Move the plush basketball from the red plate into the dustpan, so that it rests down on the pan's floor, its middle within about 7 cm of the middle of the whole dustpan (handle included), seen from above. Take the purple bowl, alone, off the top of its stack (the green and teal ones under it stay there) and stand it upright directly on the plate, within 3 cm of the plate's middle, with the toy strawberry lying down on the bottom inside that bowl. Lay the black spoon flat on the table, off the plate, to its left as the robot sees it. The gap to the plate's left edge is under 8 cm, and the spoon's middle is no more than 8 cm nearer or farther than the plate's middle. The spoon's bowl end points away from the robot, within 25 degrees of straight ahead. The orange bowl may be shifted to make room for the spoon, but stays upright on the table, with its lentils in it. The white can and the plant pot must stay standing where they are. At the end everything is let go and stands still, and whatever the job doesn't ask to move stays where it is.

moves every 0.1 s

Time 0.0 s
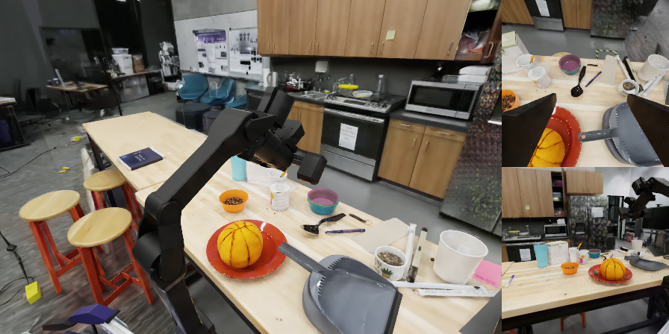C527 R526579390555564553570498429087

R489508502496495502500
R479516503492491503500
R464526505487484505500
R455532507484480507500
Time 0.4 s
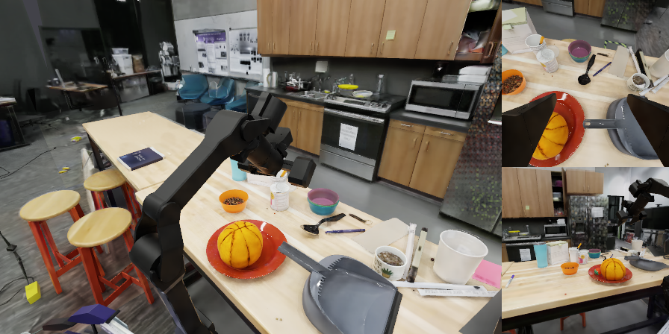C527 R516587391543573552581495441087

R450536507483478508500
R450536507483478508500
R453540506482479508500
R454541506481479508500
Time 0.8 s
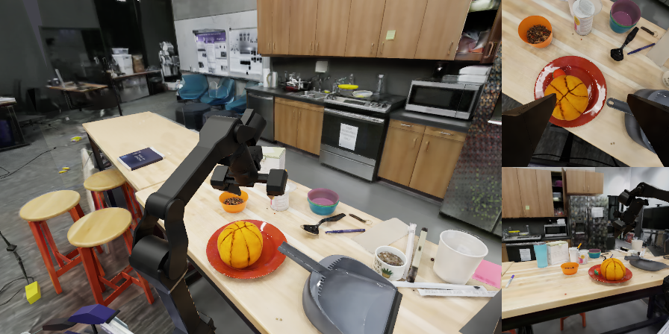C527 R496601394519589542595494469087

R462547505480483509500
R469551504480486509500
R482546502484492507500
R492537500488496505500
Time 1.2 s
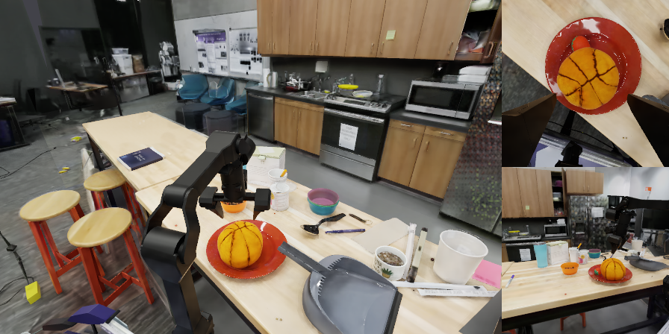C527 R485620395503598521599500486087

R498518499494499502500
R500506500
hold
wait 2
R502511502
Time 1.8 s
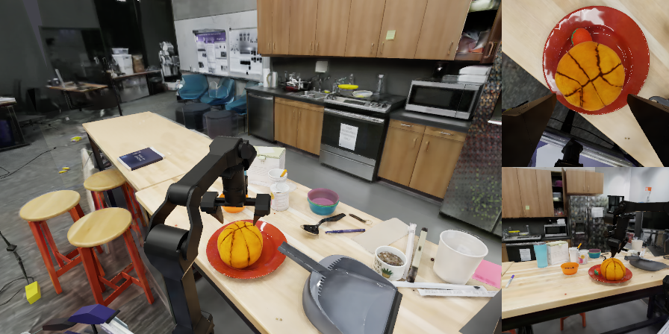C527 R484623395501599517599501486087

R503522505501500500500
R502529505
R501530503
R500529501
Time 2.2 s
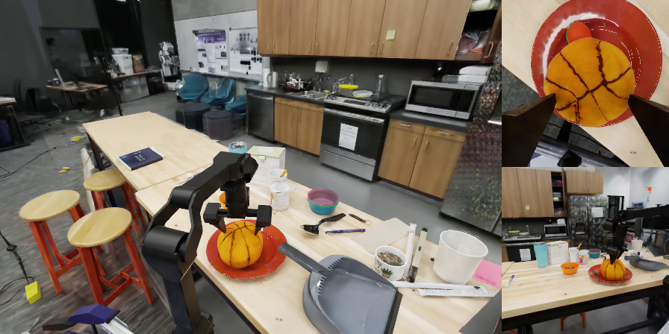C527 R485635397502598518599501486087

R500529500
R500517500500500499495
R500505500500500500495
R500499500501500500494
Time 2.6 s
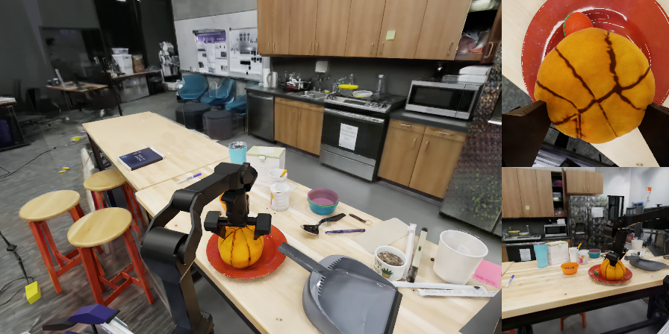C527 R485640397502598518599501487080

R501500500500500500494
R500501500500500500495
R500500501500500500494
R500500500500500500495
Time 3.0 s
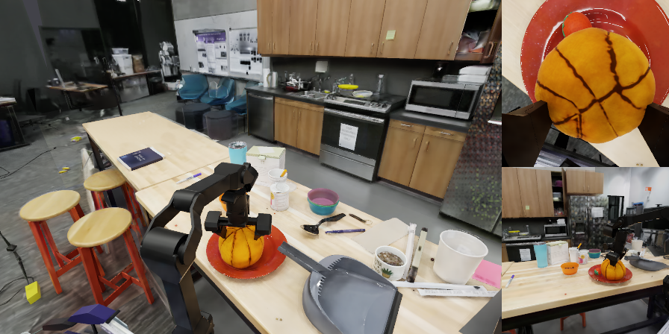C527 R485640397502598518599501487077

R500500500500500500495
R500500500500500500507
hold
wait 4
R499486501502500499500
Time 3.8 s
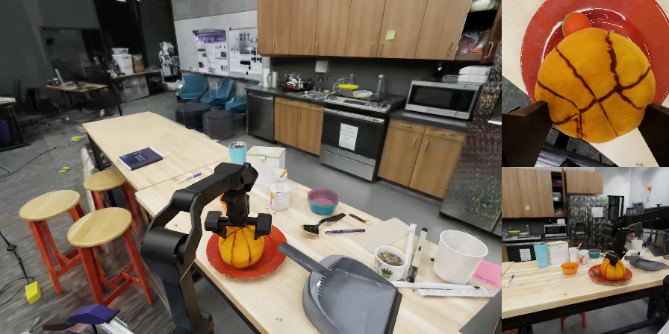C527 R485640397502598518599501487077

R498471501504500499500
R496456502506500498500
R495450502507500498500
R502448499507502497500
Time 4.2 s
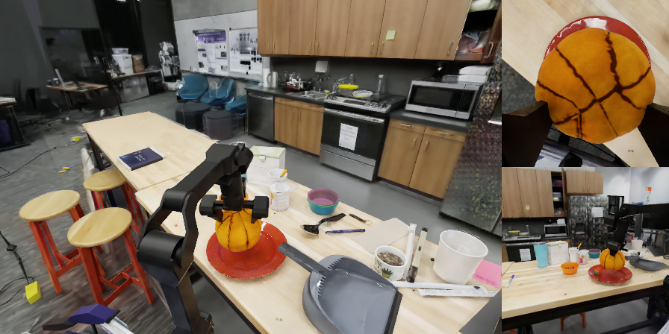C527 R484623398504596526599499487077

R510449494507503497500
R528461482505507497500
R542473472503510497500
R551489466501512497500
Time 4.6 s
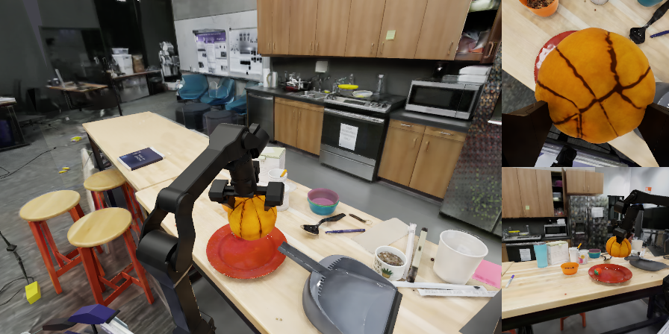C527 R497609390512594531597496475077

R554495465500512497500
R555500463499513498500
R554499464499513498500
R554500464499512498500
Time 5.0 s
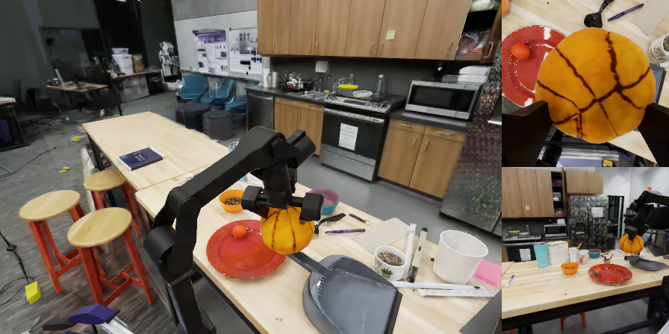C527 R518609375520594527591493458077

R555499464500512497500
R555499464500512497500
R555499464500513498500
R552507465499512500500
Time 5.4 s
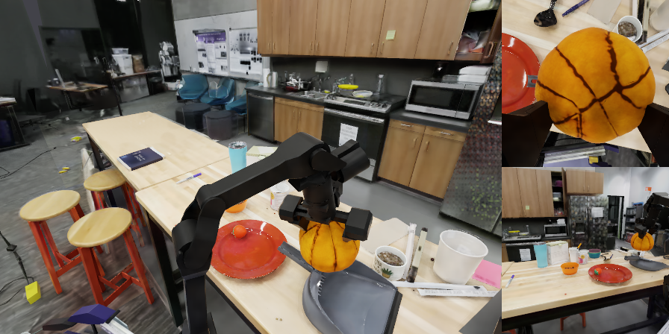C527 R540609361527594523582490443077

R551515466498511502500
R536536476497508507500
R521552488496504511500
R508555496496501512500
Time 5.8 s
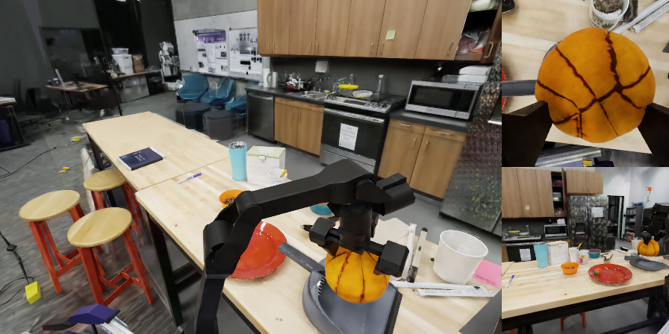C527 R553625352518597516577497436077

R503547498497500510500
R501536500499500505500
R501529500
R501516501
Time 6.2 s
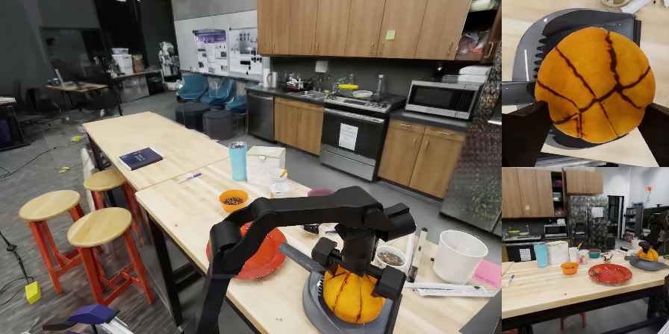C527 R553639352512598514577500436077

R500507501
R500501500500500500514
R500500500500500500510
R500500501500500500507
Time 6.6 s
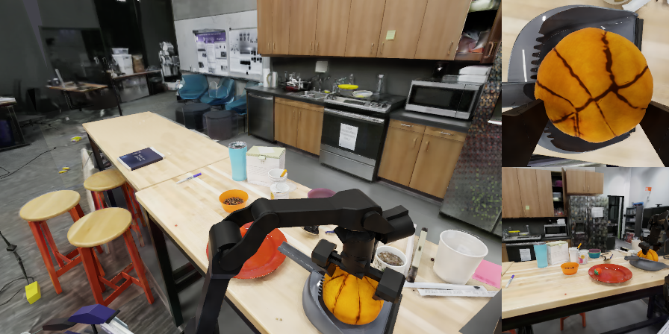C527 R553639352512598514577500436087

hold
hold
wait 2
R500486500500500498500
R500474500501500497500
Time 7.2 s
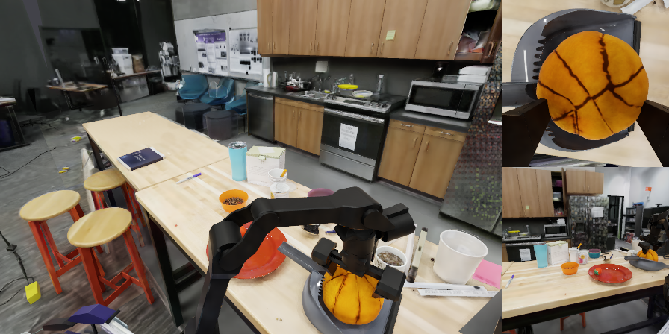C527 R553637352513598515577500436085

R501460504502501495500
R501453508504501493500
R505463528509504492495
R508476546514507491495
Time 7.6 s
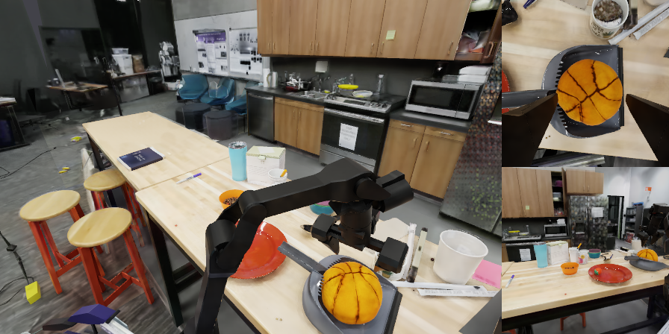C527 R555621359523595522574497433080

R510490560517509492494
R512497562518510492494
R512501563518510493494
R511501563518510493494
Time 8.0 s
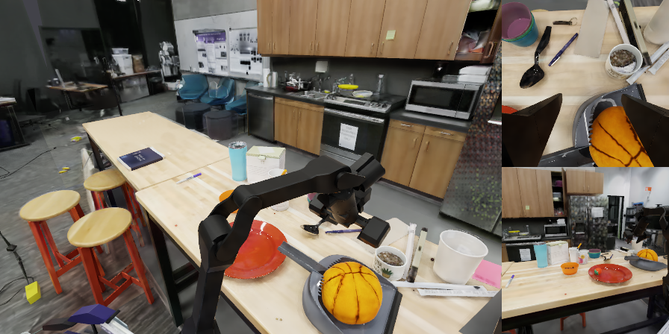C527 R560621384537584539564507424070

R511500562517509493494
R512503561516509493494
R512505561514507494494
R512506560513505495494
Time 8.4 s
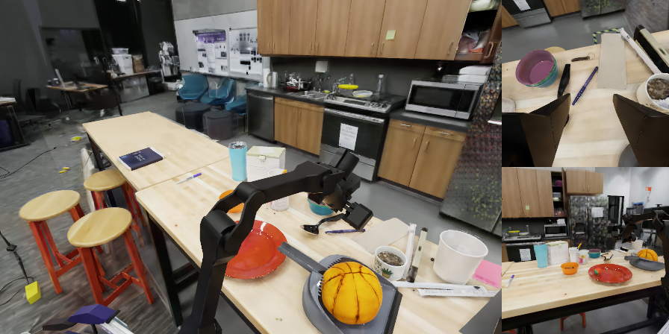C527 R564623409549571550557517419054

R512509560510503496494
R511511560508501497494
R511512559506499498494
R511514558505497498494
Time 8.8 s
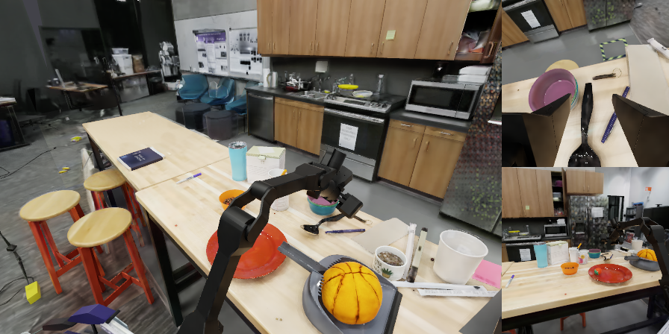C527 R569628433552564557557523421042

R508512547503497499494
R506510536501497500496
R503505519500498500494
R502501505500500499495
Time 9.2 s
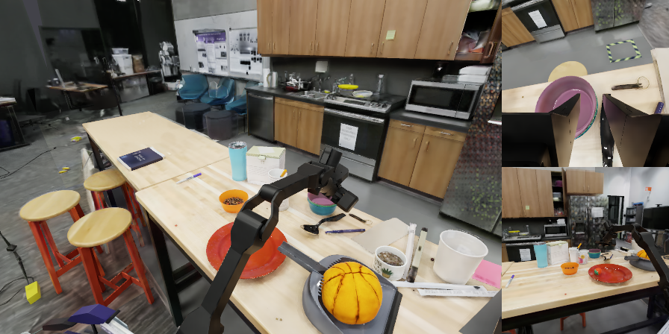C527 R571632445550563559560524424027

hold
hold
hold
hold
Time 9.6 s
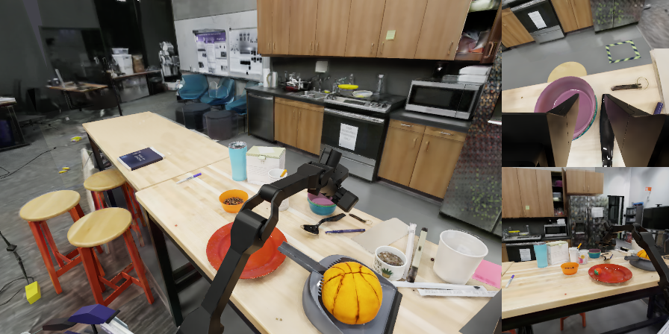C527 R571632445551563559560524423031

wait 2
R504507503
R506515505
R506519504
R503518503
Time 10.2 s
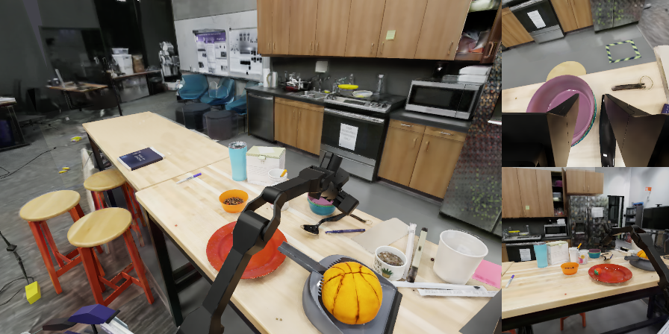C527 R573637447551562559560524423031

R502517502
R501516502
R500509501500499500470
R500505500500499501470
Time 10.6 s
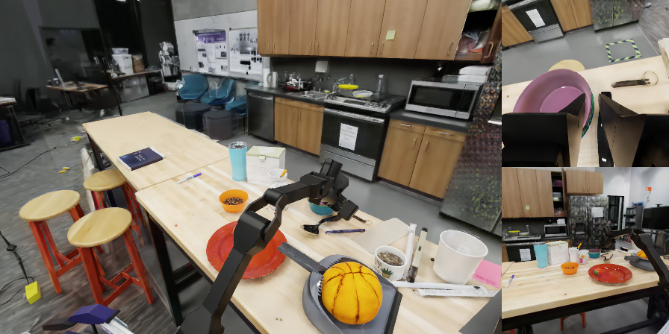C527 R573642447551562559560524423008

R500501500500500501485
hold
hold
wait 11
R500492500
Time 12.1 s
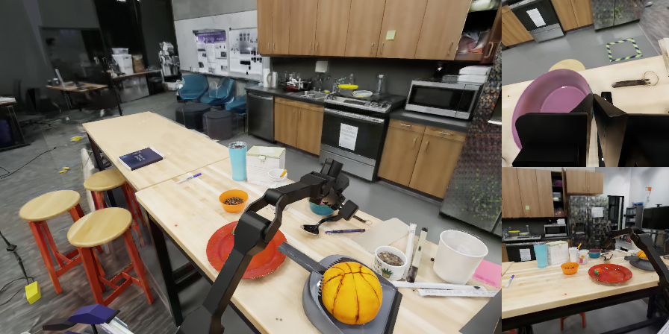C527 R573642447550563559560524424000

R500484500
R499477499
R498476498
R494476494
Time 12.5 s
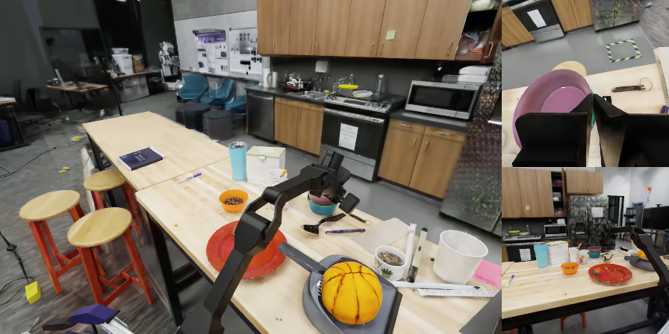C527 R573634446550563559560524424000

R492475490
R491477488
R491479489
R494489493
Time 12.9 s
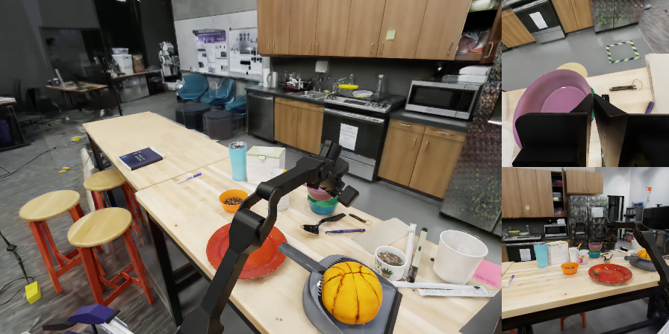C527 R570626443550563559560524424000

R498496497
hold
hold
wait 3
R492502491500499500500
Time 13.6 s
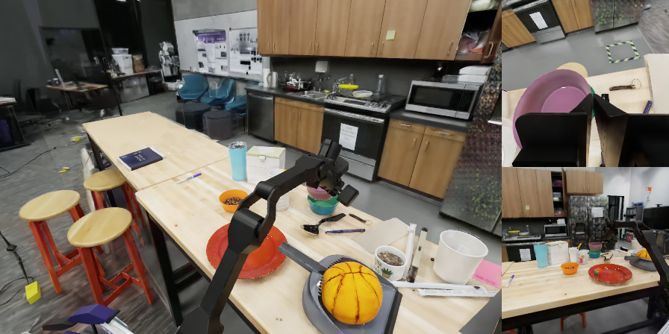C527 R568625442550563559560524424000

R482502482500498500500
R469504471500497500500
R460503465500495500500
R455504460499494500500
